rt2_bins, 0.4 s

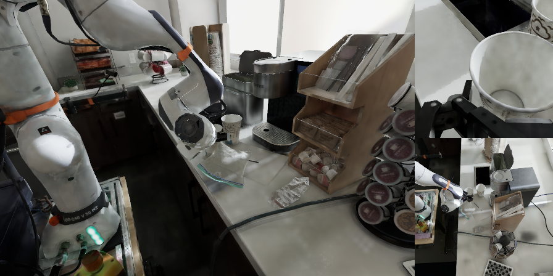R 459 82 71, 46 68 -57, 82 -57 -2, 88. Camera 169 -551 464, 35 80 -49, 89 -44 -9

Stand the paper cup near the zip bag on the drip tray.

0 128 128 128 129 128 128 1
